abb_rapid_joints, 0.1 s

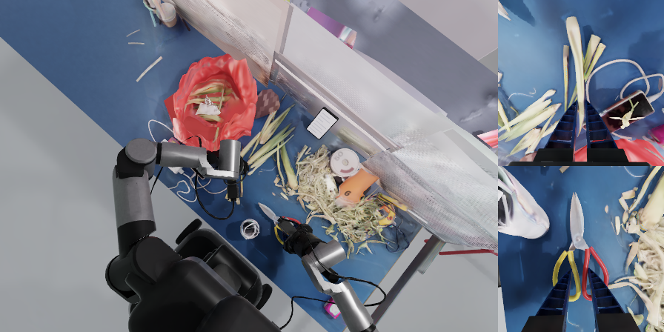R joints -50 -49 66 -107 118 -62 70, 301 -67 38, 2 34 -94, 100 -8 0, 31. L joints -50 64 -64 -102 -113 -71 -9, 334 253 43, -1 0 -100, -74 67 1, 13. Camera 261 118 1230, 11 8 -99, 65 -76 1
T_ROB_R: MoveAbsJ [-49.8,-48.8,65.7,-107.2,118.1,-62.1,70.3], vmax, fine, tool0;
T_ROB_R: g_MoveTo 30.6;
T_ROB_L: MoveAbsJ [-49.5,64.1,-64.2,-102.2,-113.0,-71.3,-8.5], vmax, fine, tool0;
T_ROB_L: g_MoveTo 12.9;

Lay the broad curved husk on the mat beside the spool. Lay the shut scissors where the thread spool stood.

T_ROB_R: MoveAbsJ [-50.5,-49.5,65.0,-108.4,117.3,-62.9,70.9], vmax, fine, tool0;
T_ROB_R: g_MoveTo 22.6;
T_ROB_L: MoveAbsJ [-50.2,65.1,-63.7,-105.2,-112.6,-72.7,-10.4], vmax, fine, tool0;
T_ROB_L: g_MoveTo 5.5;
